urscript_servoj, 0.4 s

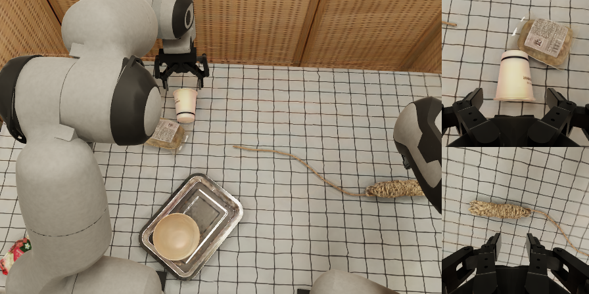R joints -18 -27 -3 -156 -2 129 101, 344 -382 221, 0 0 -100, -26 97 0, 35. L joints -1 31 -3 -103 -4 112 123, 553 190 88, -37 -6 -93, -16 99 0, 85. Camera -5 20 1025, 38 4 -92, 12 -99 0
servoj([-0.3114, -0.4753, -0.0492, -2.7263, -0.0315, 2.2566, 1.7573]) # right
rq_move(150) # right
servoj([-0.0226, 0.5433, -0.0522, -1.7957, -0.0631, 1.9582, 2.1525]) # left
rq_move(0) # left

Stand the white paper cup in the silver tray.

rq_move(151) # right
servoj([-0.0231, 0.6601, -0.0531, -1.7796, -0.0604, 2.0590, 2.1548]) # left
